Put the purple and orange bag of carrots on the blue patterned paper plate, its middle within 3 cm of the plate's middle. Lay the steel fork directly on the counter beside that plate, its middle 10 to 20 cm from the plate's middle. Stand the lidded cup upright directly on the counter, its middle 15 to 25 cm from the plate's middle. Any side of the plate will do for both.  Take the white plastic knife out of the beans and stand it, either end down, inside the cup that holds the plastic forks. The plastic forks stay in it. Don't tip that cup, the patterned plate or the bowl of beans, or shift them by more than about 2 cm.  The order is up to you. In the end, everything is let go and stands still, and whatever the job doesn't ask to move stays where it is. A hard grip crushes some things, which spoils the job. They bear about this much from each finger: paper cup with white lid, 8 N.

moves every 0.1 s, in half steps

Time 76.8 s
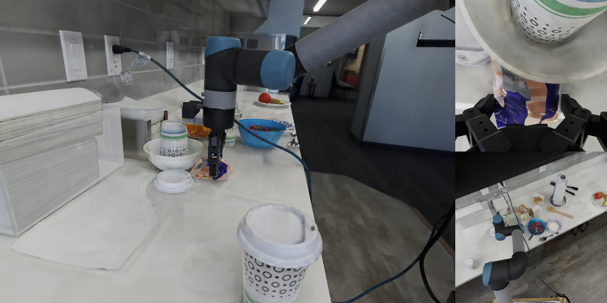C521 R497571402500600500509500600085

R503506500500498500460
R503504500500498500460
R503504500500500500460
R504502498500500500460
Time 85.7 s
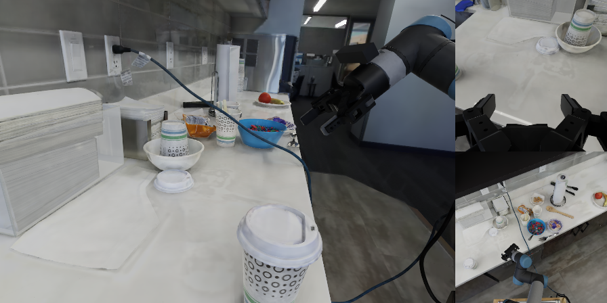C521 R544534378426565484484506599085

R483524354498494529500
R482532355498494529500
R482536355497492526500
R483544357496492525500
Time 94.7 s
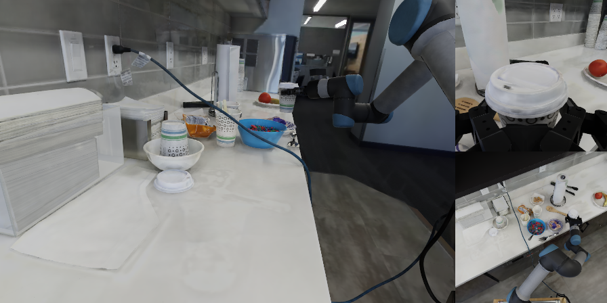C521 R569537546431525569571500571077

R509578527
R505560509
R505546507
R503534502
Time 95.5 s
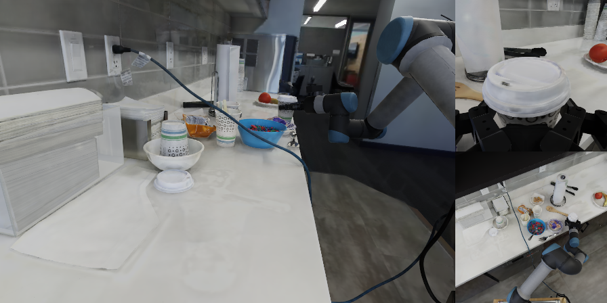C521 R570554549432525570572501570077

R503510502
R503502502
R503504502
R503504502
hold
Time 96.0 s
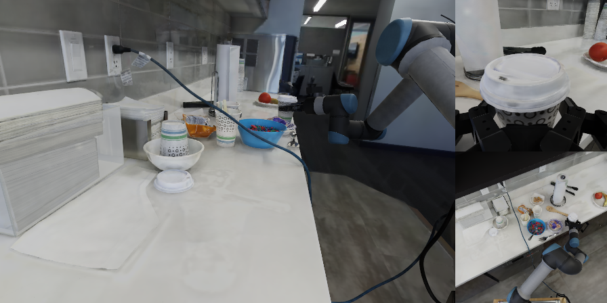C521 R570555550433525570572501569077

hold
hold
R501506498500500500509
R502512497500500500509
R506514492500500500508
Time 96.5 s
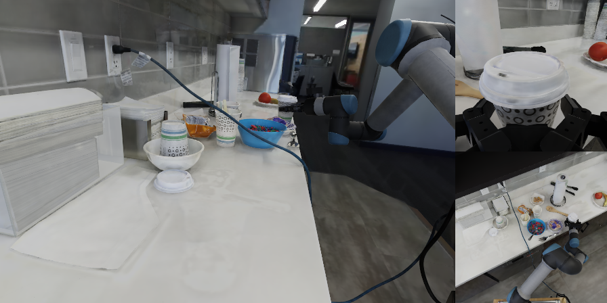C521 R570556549433524570572500569085

R513514487
R528510471
R539504460
R548494449
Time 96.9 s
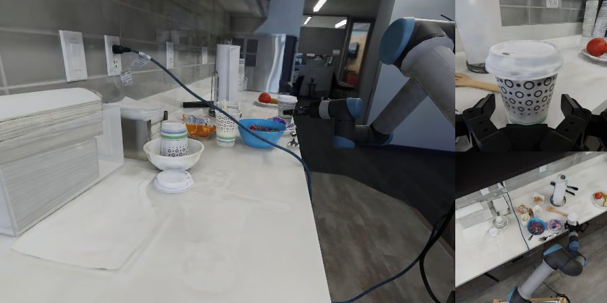C521 R576558544433525570572501569085

R549488447
R554478441
R556470439
R547470450
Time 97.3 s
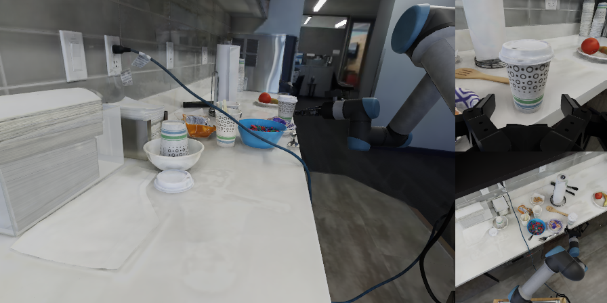C521 R585555534433525570572501569085

R533476465
R516486482
R506490492
R501494498
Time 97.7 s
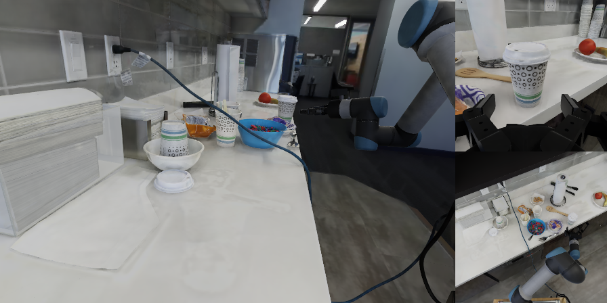C521 R588553531433525570572501569085

R500494497
R500494497
R498494499
R500496500
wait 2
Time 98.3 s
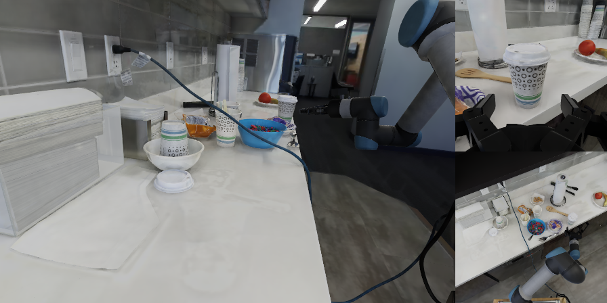C521 R588552531433524570572501569085

hold
hold
hold
hold
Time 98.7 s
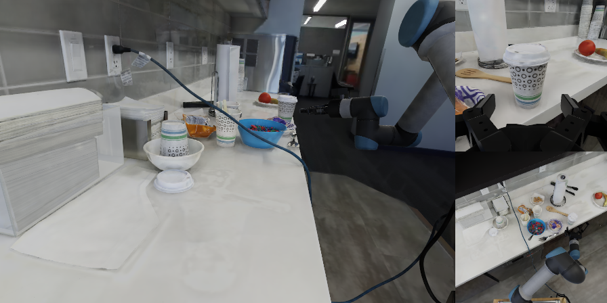C521 R588552531433524570572500569085

hold
hold
hold
hold
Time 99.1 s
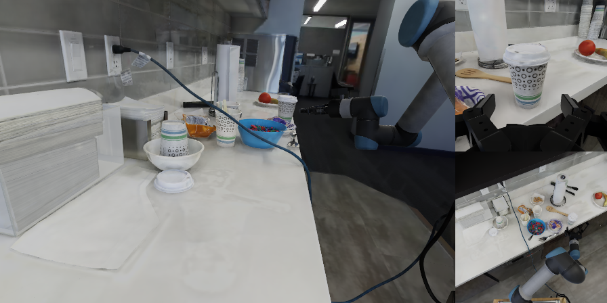C521 R588552531433524570572501569085

hold
hold
hold
hold
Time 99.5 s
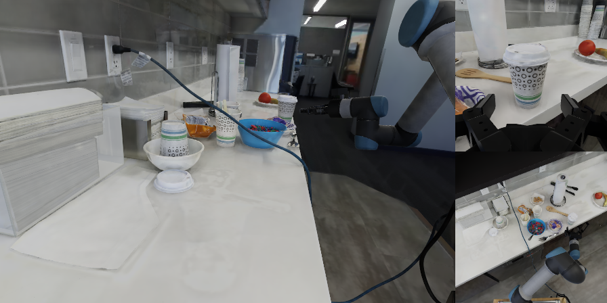C521 R588552531433524570572501569085

done
